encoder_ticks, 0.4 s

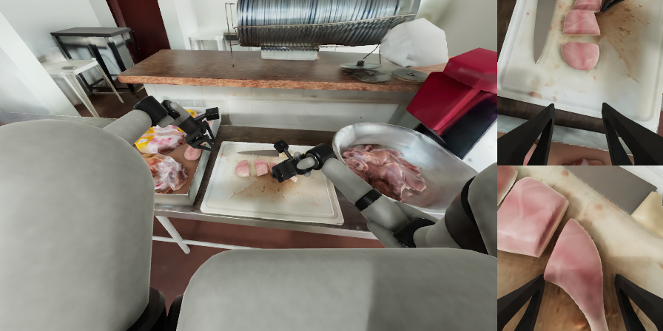R joints -12 26 -28 -108 25 62 -2, 555 -72 27, 49 32 -81, 55 -83 1, 76. L joints -34 50 -25 -95 6 21 -77, 572 198 161, 7 -57 -82, -99 -13 1, 50. Torso joints 709. Base. Camera 64 61 575, 69 0 -72, 0 -100 -1
1908,2341,1733,819,2332,2752,2024,76,1656,2612,1761,970,2115,2289,1177,50,709,0,0,2048

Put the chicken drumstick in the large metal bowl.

1908,2333,1730,827,2328,2747,2022,21,1656,2612,1761,970,2115,2289,1177,50,709,0,0,2048
